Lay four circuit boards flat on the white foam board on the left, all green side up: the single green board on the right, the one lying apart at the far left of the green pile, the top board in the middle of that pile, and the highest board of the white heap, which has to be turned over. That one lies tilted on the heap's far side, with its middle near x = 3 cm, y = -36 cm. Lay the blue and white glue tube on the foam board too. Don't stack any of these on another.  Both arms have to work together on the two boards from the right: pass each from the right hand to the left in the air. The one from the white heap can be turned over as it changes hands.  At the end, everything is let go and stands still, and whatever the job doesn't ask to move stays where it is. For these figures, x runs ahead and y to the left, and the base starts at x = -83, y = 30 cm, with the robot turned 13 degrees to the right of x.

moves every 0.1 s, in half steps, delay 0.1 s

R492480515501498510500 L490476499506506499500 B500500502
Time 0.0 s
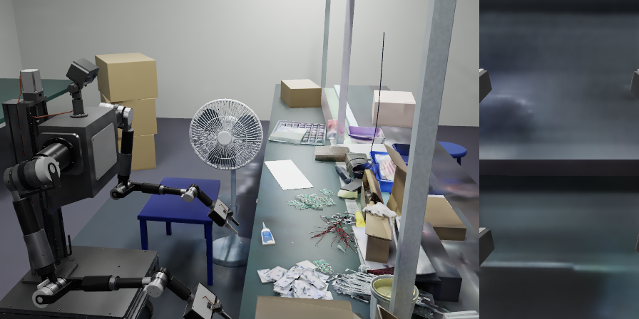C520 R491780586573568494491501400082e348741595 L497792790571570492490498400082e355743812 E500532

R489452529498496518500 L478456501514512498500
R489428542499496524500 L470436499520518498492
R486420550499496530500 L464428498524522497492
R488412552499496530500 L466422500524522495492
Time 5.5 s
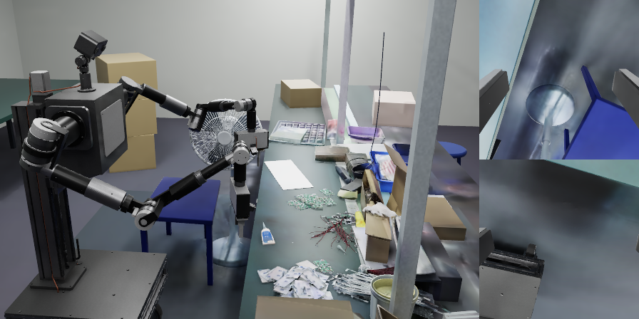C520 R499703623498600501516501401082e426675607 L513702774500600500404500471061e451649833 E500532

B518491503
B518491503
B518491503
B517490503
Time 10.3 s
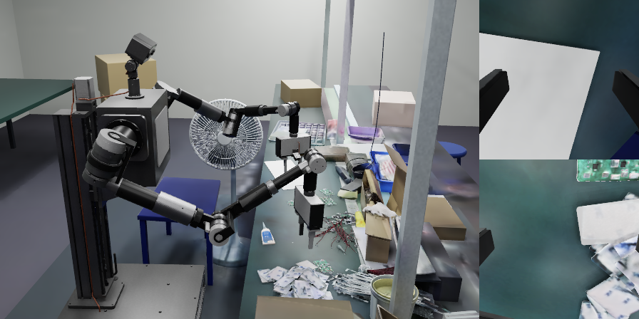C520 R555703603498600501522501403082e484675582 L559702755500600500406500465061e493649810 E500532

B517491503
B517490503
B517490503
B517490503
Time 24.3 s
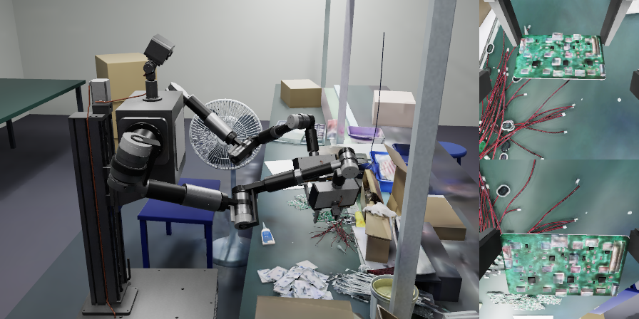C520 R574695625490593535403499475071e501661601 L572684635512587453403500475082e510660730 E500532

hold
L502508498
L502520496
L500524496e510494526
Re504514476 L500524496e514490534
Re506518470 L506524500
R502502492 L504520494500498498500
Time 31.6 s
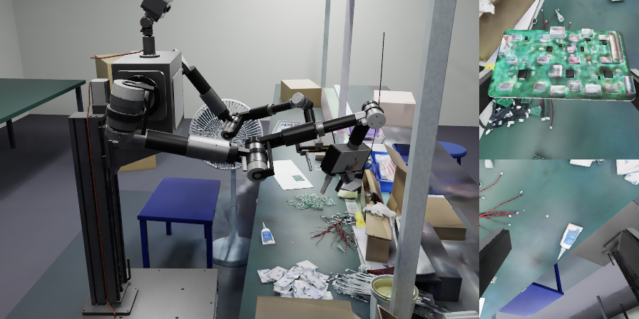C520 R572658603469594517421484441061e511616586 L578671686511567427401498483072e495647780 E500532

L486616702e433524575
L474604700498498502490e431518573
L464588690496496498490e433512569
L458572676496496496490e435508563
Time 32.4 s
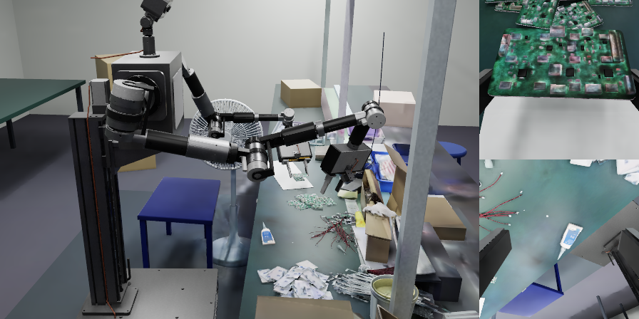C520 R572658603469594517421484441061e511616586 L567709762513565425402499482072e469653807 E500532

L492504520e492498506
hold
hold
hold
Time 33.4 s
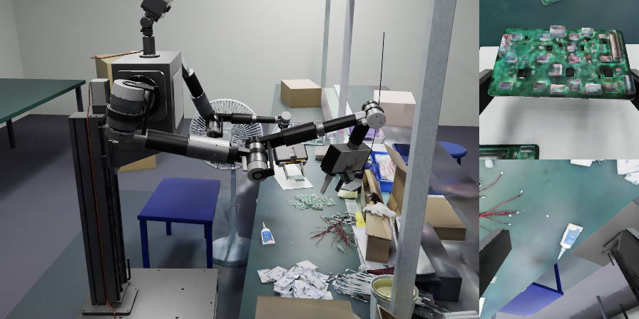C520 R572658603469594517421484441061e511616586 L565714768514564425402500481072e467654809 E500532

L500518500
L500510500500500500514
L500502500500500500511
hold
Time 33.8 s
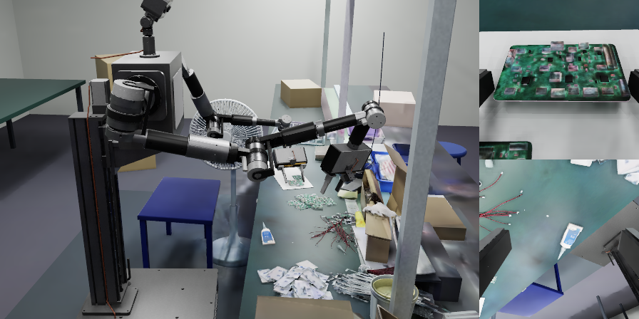C520 R572658603469594517421484441061e511616586 L564718768514564425402500481081e468654807 E500532

hold
hold
hold
L502470496502502500500
L502440490506502500500
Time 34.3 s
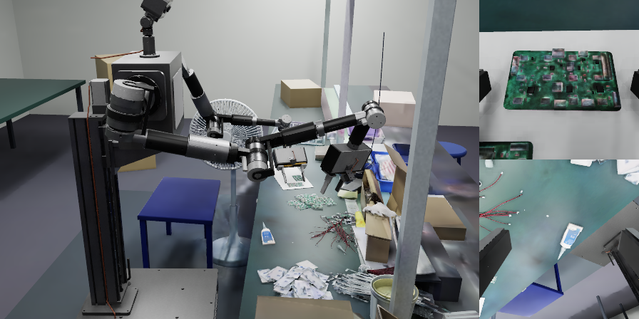C520 R572658603469594517421484441061e511616586 L564718768514564425402500481083e468654807 E500532

L506422468518506500489
L508416454528510500489
L510412444530512500486
L514412446532510500489
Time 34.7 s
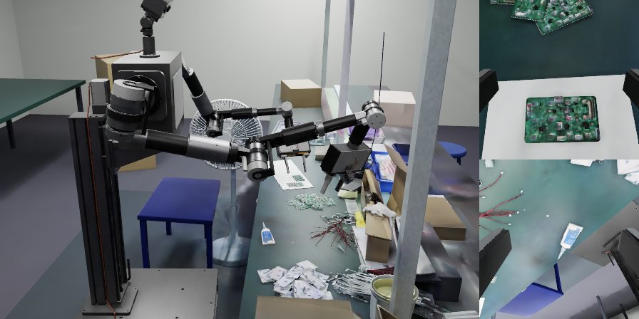C520 R572658603469594517421484441061e511616586 L565701760510575435401501486070e469651810 E500532

L512432458524508500492
L508450468516506500494
L504474484508502500500
L502490496
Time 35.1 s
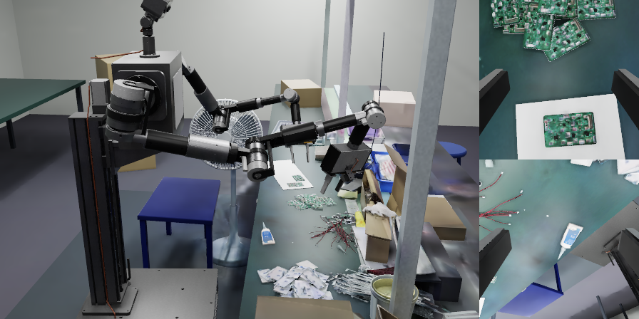C520 R572658603469594517421484441061e511616586 L568688753507585447400503491060e477646810 E500532

hold
hold
R504518484500498500500e500510486
R508574444498494500500e498536454
R503640394496490500500e489568414
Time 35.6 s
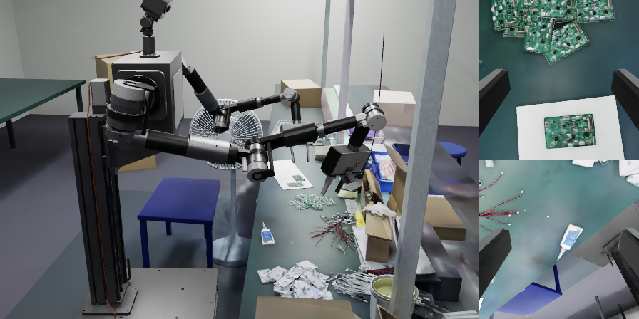C520 R572662601469594517422485439061e510618583 L568688752507585448400503491060e478646809 E500532

R485688354494486504500e477586386
R463700334492488508500e467584380
R447672346492492510500e461570394
R455610396496496508500e472544430
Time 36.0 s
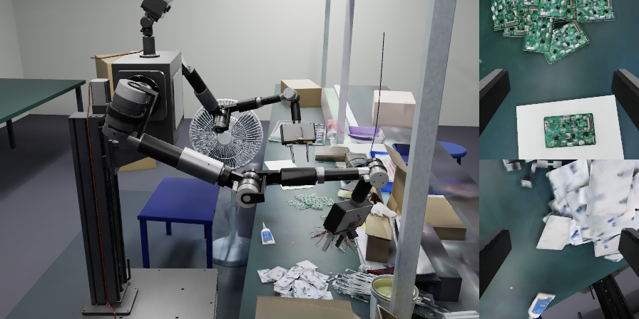C520 R570694577467594511428483433061e507632565 L568688752507585448400503491060e478646809 E500532

R478542454e488516472
R494508490
hold
hold
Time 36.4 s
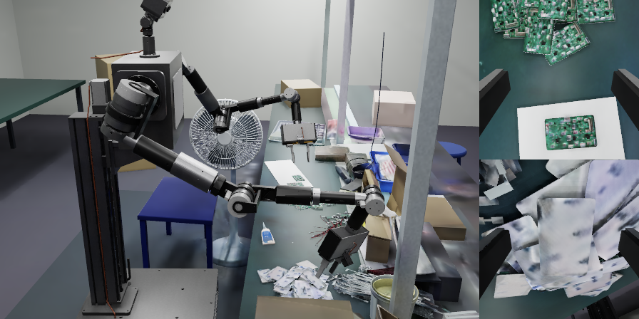C520 R564709562463593509429479433061e502638555 L568688752507585447400503492060e479646808 E500532

hold
L500512488504502502500e508500490
L504540458512504508500e530504464
L507568420522508514500e555504429
L509578392534514514500e575498399
L511570380544518508500e581488382
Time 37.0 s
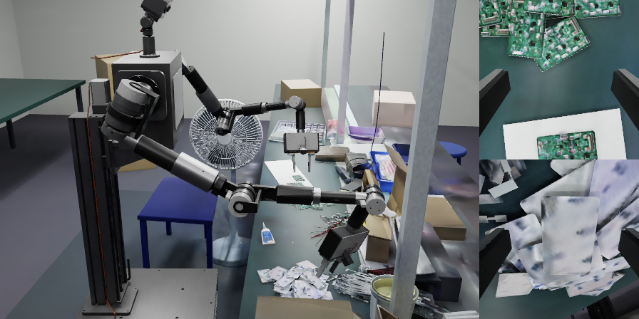C520 R564709563463593509429479432061e503638555 L569699742499591459400497495060e485646799 E500532

L519548382548518500500e579476376
L525522398546518494500e569468382
L526502422538516490500e553468402
L520494452524510492500e530478438
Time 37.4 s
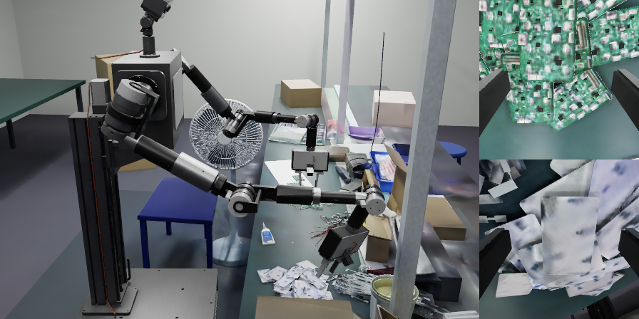C520 R564709563463593509429479433061e503638555 L573708721498600492400498506060e500642776 E500532

L508494480510504496500e512490474
L502498494
hold
hold
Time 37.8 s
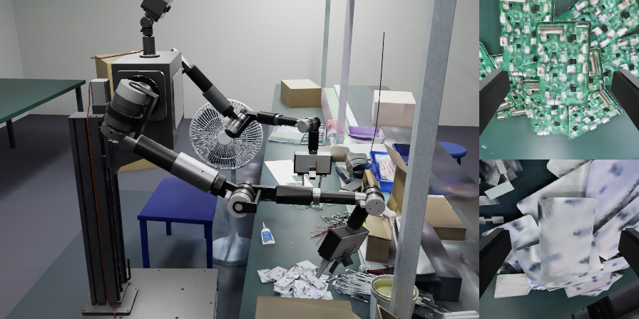C520 R564709563463593509429479433061e502638555 L575708715500600500400500509060e504640768 E500532

hold
R496508502498500498500 L500508502504500500500
R492516502 L498520504510498500500
R488520502498498498500 L498524504512498500500
R490520502496498498500 L498524502512498500500
R490522502496498498500 L498524502510498500500
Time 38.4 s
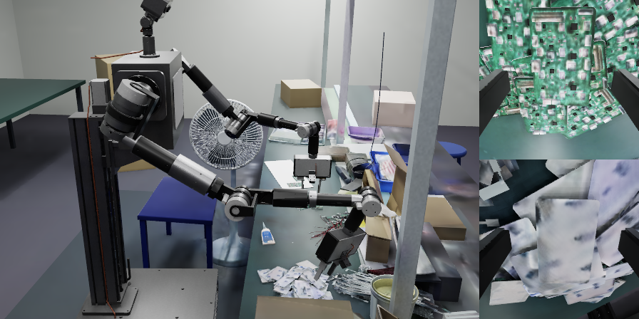C520 R563711563465593508429479432061e500641555 L574711717500600506400500508060e504640767 E500532

R490520500 L498524502510500500500
R490520500 L498522502506500500500
R492518502 L500522502
R494514500 L500518502
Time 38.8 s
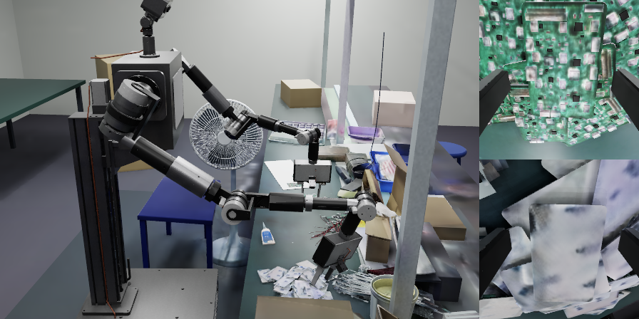C520 R561716563466594506430479432061e498644556 L575716718501599513400500507060e504640763 E500532

R494512500 L498514502e492512488
R496506500500500498470 L500506500500500500473e492510490
R498502500500500498470 L498502498500498500473
R500500500500500500489 L500500500500500500490
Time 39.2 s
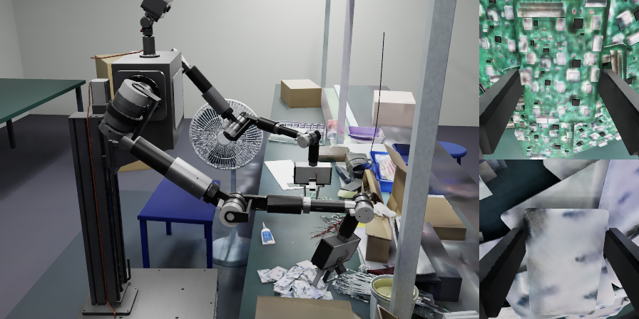C520 R560717564467594506430480432043e496646556 L575718718501599513400501507044e503642762 E500532

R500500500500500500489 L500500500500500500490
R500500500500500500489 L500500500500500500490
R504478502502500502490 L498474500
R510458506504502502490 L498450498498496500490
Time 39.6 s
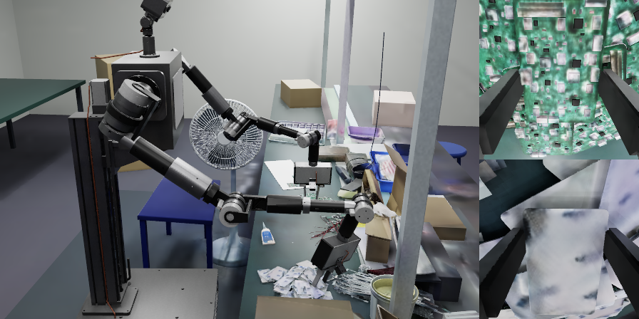C520 R560717564466594506430479432043e497646556 L575718718501599513400500507043e503642762 E500532

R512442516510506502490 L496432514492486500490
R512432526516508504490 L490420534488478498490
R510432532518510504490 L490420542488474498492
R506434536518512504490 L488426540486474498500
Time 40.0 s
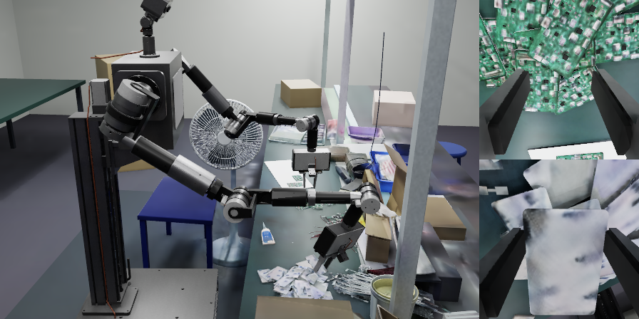C520 R561707567464592514428482433043e500642556 L573705720500600508400501498036e503641767 E500532

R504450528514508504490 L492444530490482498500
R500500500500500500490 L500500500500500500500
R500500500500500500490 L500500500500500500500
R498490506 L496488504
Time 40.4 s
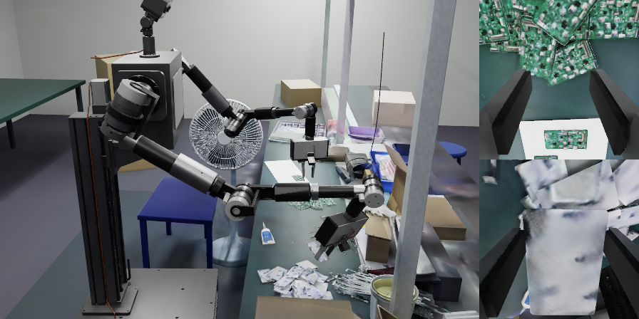C520 R563698572464590523425486435043e502639556 L572696726501600503401501486034e501642774 E500532

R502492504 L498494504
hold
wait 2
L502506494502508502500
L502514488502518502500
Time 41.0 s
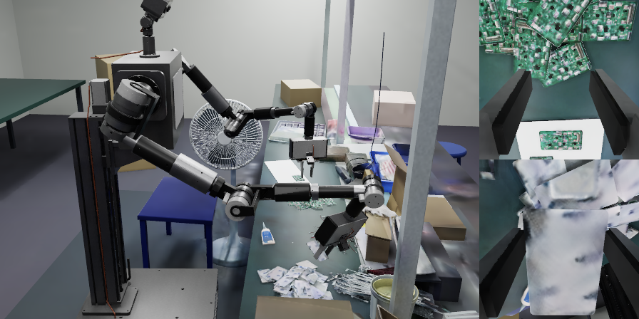C520 R562698572463590524425486435043e502639556 L571695726500600501401500485034e501642774 E500532

L502518482504524504507
L502518482504524504507
L502514484504520502500
L500514486504518504506
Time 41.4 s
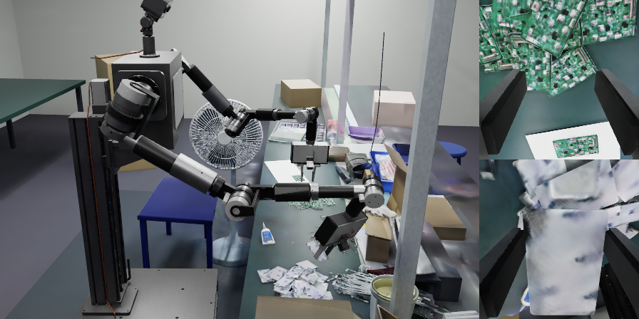C520 R562698572463590524425486435043e502639556 L571699723498600505400498502040e503640772 E500532

L500514484502520504506
L502514486502518502500
L500510492502512502500
L500508492502512502505
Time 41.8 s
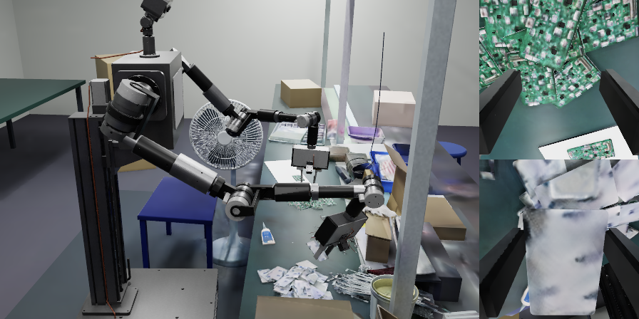C520 R562698572463590524425486435043e502639556 L571702721496600507401495515046e504639769 E500532

L502508490502514502505
L502510488502512502500
L500510490502512502500
L500508492502512502500
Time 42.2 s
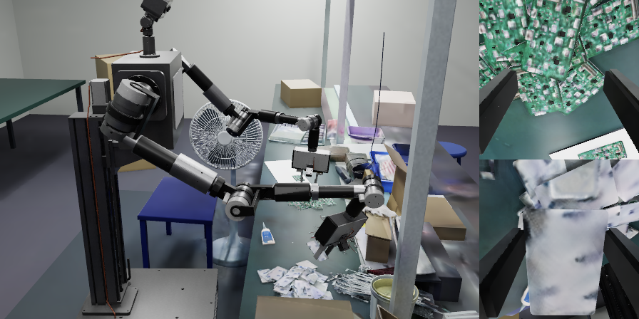C520 R562698572463590524425486435043e502639556 L572704719496599509403493524050e505638767 E500532

L500504496502506502500
L500504494502506502505
L502504494502508500505
L502504494502508500500
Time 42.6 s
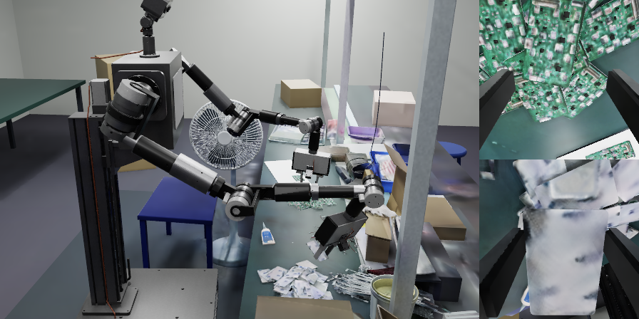C520 R562698572463590524425486435043e502639556 L572706717495599511405492530054e506637765 E500532

L500506494500508502500
L500506494500508502500
L500504494502508502500
L500504494502508500500
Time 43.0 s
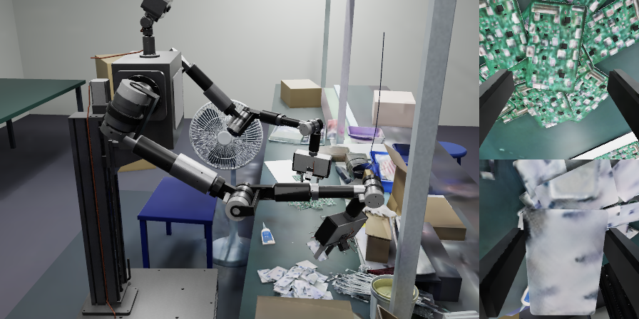C520 R562698572463590524425486435043e502639556 L572707716495599512407491535055e507636763 E500532

L500504494e496508486
L500506494500506502500e496508484
L500506492500508504500
L500506494502508502500
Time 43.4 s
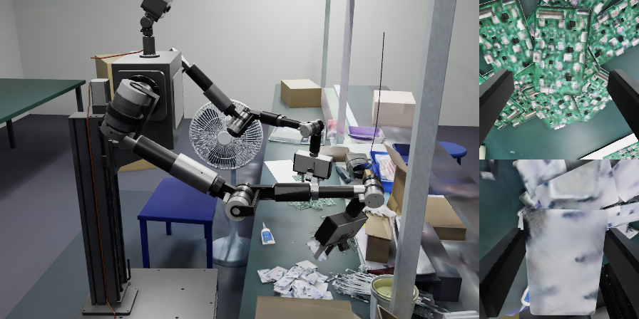C520 R562698572463590524425486435043e502639556 L573708715495599513409490540055e507637761 E500532

L500504494502506500500
L500502496
hold
hold
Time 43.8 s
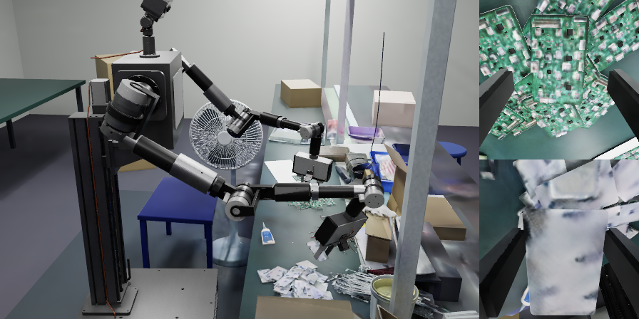C520 R562698572463590524425486435043e502639556 L572709714494599514410489543055e507637759 E500532

hold
L500508502500502496500
L500516502502504494500
L500512500
L498512502502502496500
L500514502502502494500e484522498
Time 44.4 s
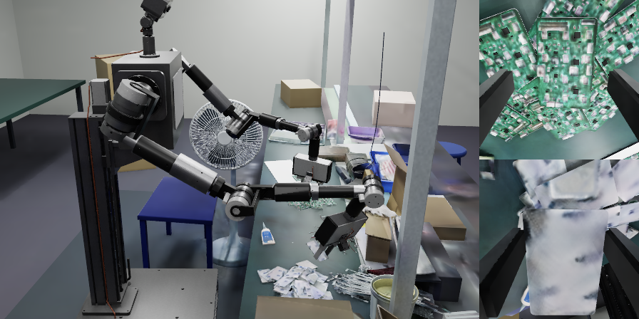C520 R562698572463590524425486435043e502639556 L573711713499599515411492545055e506638760 E500532

L498514502502502494500e482524496
L498510500
L498508500500502498500
L500510502
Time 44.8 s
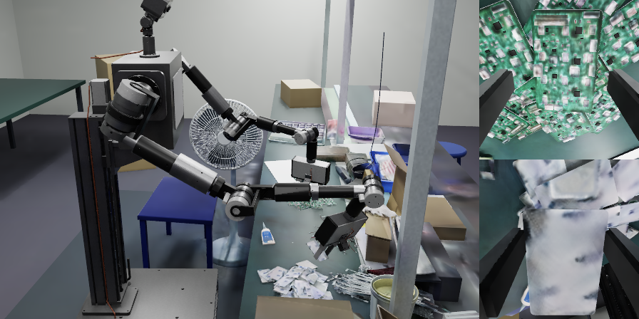C520 R562698572463590524425486435043e502639556 L573713715502599516411494546055e503641760 E500532

L500510502502502498500
L500508502
L500508502502500496500e488516494
L500506500e486516494
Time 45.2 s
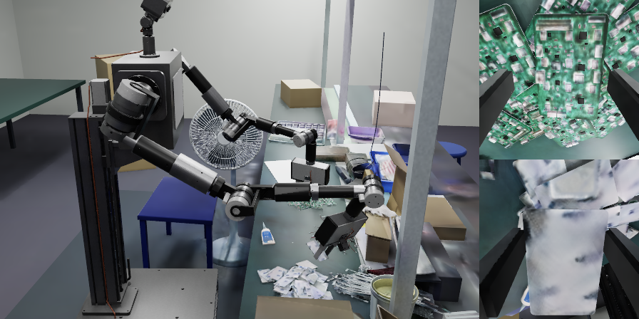C520 R562698572463590524425486435043e502639556 L573715715505598517412496547055e503642760 E500532

L496510500
L500508500
L500508502
L500508502
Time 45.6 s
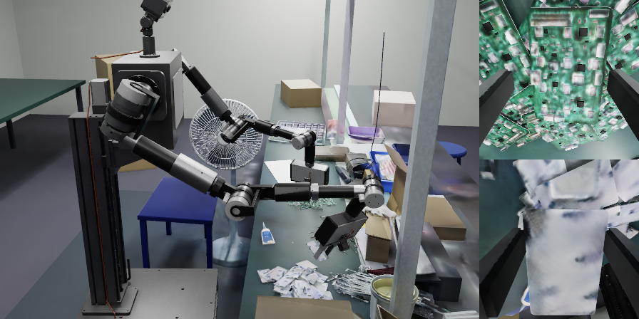C520 R562698572463590524425486435043e502639556 L573717715505598518412496547055e501644760 E500532

L500508502
L500506502
L500506502
L500504500
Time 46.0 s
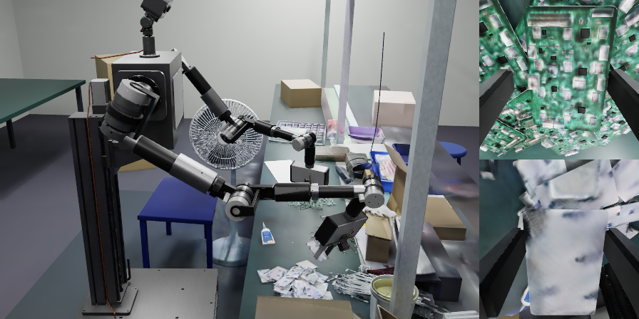C520 R562698572463590524425486435043e502639556 L573718716505598518412496547055e501645760 E500532

hold
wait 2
L498502502
L494506502
L496504502500500500478
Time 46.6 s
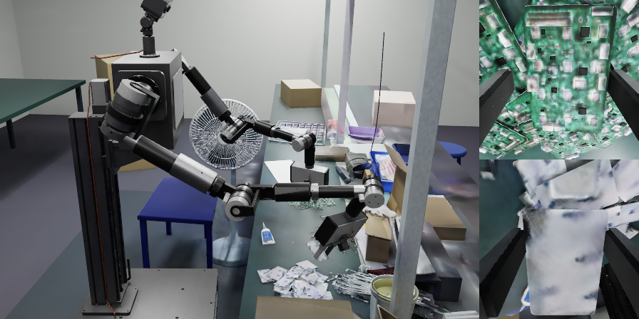C520 R562698572463590524425486435043e502639556 L573719716506598518412497547055e501645759 E500532

L498502500500500500478
L496502498498500502489
L498500498498500500490
L500500500500500500490
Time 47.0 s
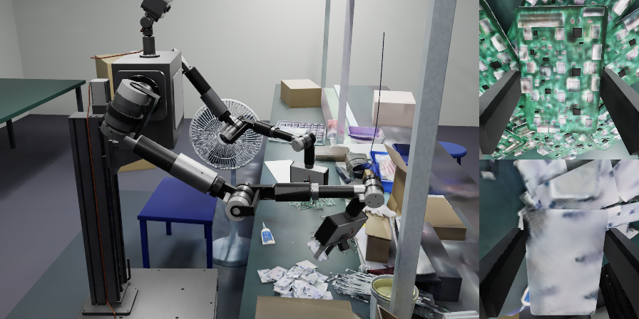C520 R562698572463590524425486435043e502639556 L573719715506598517412497547044e500645760 E500532

L496472504500498500490
L494444504498496500490
L490430530496486500490
L486424556494476498490
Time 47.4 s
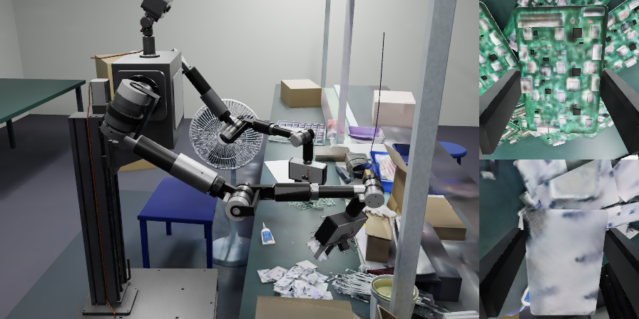C520 R562698572463590524425486435043e502639556 L570713716504599516410496544044e500645763 E500532

L484426564492472498490
L484428562492474500490
L488444550494480500490
L492460536496486498490
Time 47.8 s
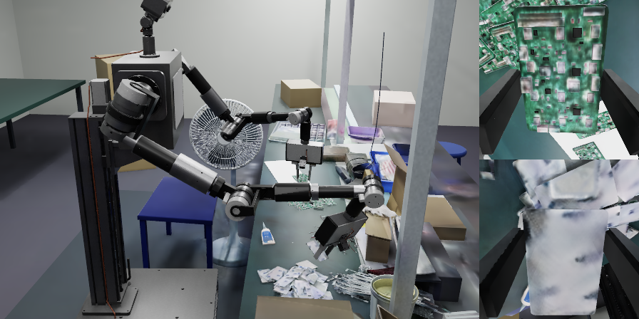C520 R562698572463590524425486435043e502639556 L568697729502599512404499527044e498646772 E500532

L496480518498492498490
L500494506
hold
hold
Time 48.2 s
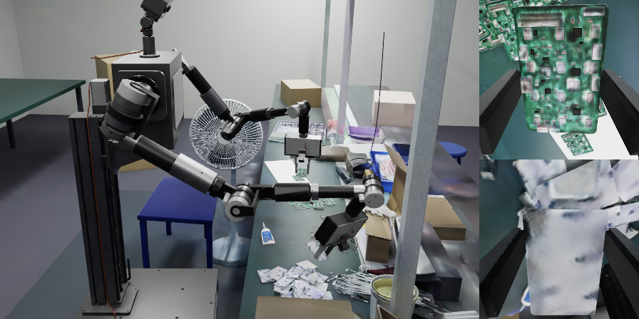C520 R562698572463590524425486435043e502639556 L567693732502599511402500522044e496646777 E500532

hold
L492518528496492502490e486508522
L473560598490474504490e447528574
L450592682486456504490e399540631
L434590729488448502490e372530655
L434560717494452498490e378508639
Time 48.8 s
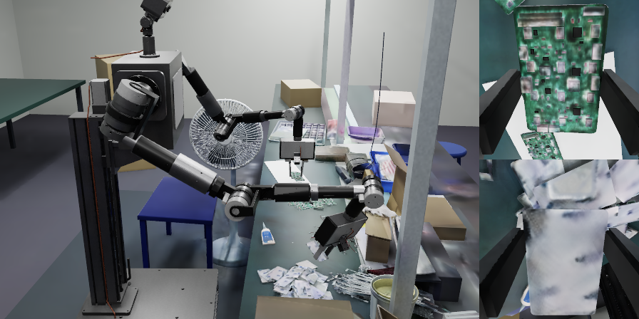C520 R562698572463590524425486436043e501639556 L562704751500600503400499505044e487651790 E500532

L452528649498468498490e415496593
L479508562500488500490e464494538
L494500512
hold
